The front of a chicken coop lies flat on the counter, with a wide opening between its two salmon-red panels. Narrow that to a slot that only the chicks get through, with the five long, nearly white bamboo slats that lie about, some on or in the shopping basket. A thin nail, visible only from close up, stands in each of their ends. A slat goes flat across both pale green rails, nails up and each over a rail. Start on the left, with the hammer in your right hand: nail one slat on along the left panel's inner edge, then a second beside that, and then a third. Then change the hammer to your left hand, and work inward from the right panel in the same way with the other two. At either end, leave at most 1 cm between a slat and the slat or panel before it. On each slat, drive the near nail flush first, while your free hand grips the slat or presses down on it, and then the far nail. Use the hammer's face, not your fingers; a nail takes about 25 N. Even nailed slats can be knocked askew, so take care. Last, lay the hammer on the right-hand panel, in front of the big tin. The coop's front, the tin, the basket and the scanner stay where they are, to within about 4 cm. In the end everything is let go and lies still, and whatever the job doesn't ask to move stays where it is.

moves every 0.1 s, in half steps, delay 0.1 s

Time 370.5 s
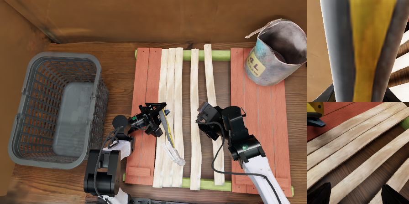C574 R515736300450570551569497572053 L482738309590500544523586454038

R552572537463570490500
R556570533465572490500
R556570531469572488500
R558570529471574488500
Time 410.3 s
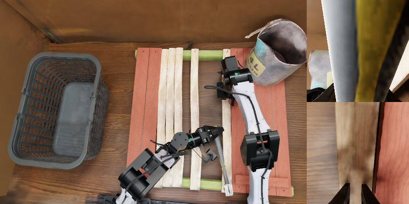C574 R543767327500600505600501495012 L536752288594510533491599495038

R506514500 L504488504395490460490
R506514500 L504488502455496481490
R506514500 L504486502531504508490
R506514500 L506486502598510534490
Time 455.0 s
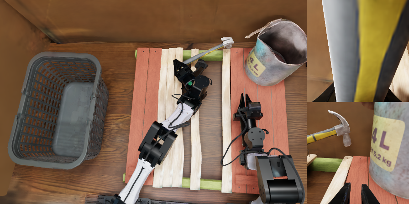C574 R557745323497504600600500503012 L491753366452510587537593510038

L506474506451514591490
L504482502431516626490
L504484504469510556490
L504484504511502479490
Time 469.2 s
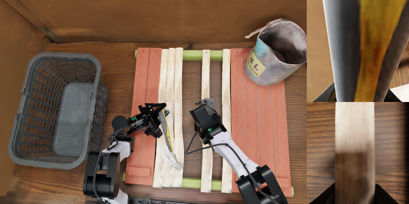C574 R522770304504590543600497497035 L482737308590500544523586455038

R525472511506504506490
R523470511508504504490
R525472511508504504490
R519472511508504504490
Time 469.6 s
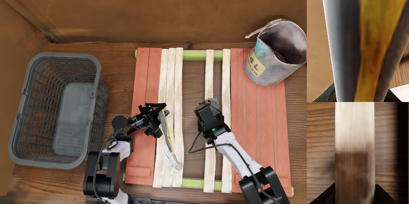C574 R525770304504590543600498496035 L482737308590500544523586455038

R521470513508504504490
R521470513508504504490
R519470513506504504490
R513470513506502506490
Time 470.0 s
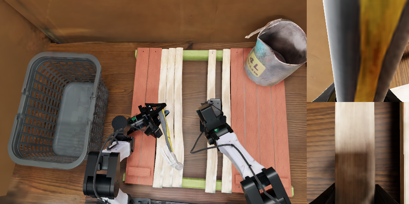C574 R527771304504590543600497495035 L482737308590500544523586455038

R507470514508502506490
R507470512508502506490
R507470512508502504490
R505468512508502504490
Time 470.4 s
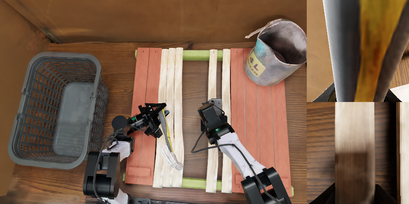C574 R528770304504590543600498495035 L482737308590500544523586454038

R503472512506502504490
R501480510
R500488508
R498490506
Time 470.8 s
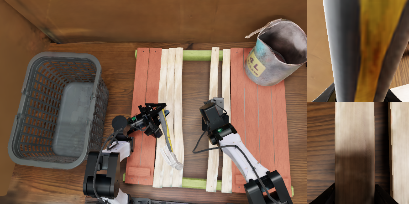C574 R529768305503589545600499494035 L482737308590500544523586454038

R496490506
R496490508
R496492508
R496492508
R496494506
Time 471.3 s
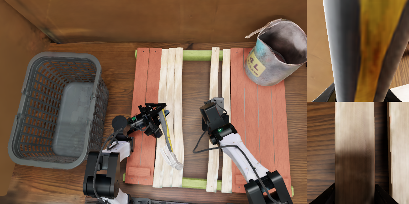C574 R529768305503589545600500494035 L482737308590500544523586454038

R498494506
hold
hold
hold
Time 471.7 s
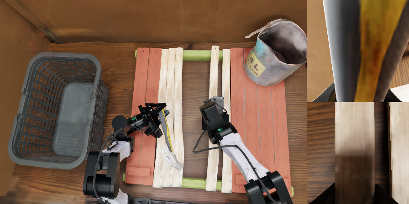C574 R528767306503589546600500494035 L482737308590500544523586454038

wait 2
R500504500
R498508500
R498518500500498500490
R498528500
R500534498
R505542488
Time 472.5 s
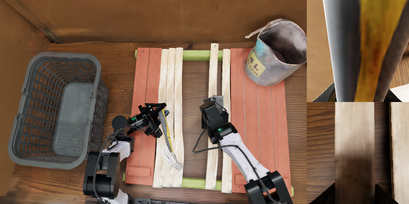C574 R527765308501587549600502495035 L482737308590500544523586454038

R507546484492500496490
R509546479490500497490
R511548477490500495514
R511548475488500495510
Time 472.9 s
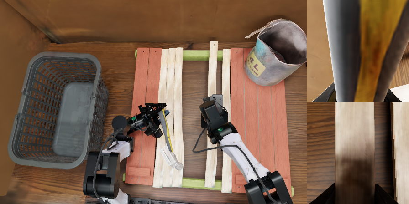C574 R527765309500586551600503495036 L482737308590500544523586454038

R511550475488500495508
R511546477488500495500
R507534484492500496500
R504516492
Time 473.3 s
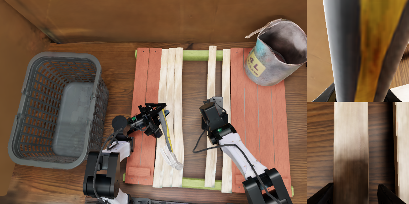C574 R528770306501588547600501495045 L482737308590500544523586454038

R504508496
R504490496
R504472496
R502458498498500492500
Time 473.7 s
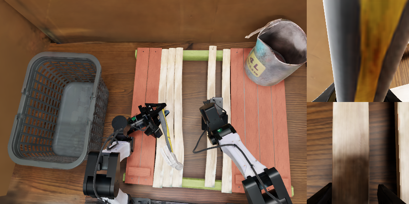C574 R528771305502589546600501495045 L482737308590500544523586454038

R498438506503500488500
R489432521511500481500
R482434531514500473500
R474440532514498469500
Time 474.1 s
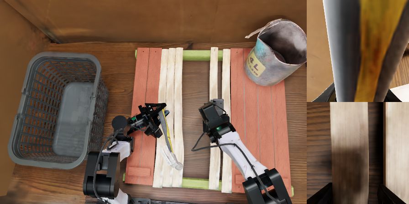C574 R530767303512591540599489495045 L482737308590500544523586454038

R474452528512500465500
R477462521512502463515
R477462523514502463515
R483472525515502477526
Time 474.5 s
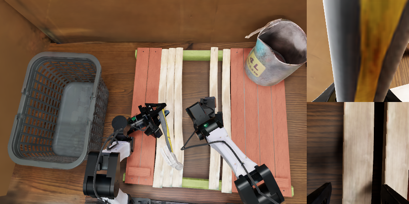C574 R528765303529587539595469499059 L482737308590500544523586454038

R489482525515502489519
R503494520514504495509
R509506517512502499500
R530510506508502498500
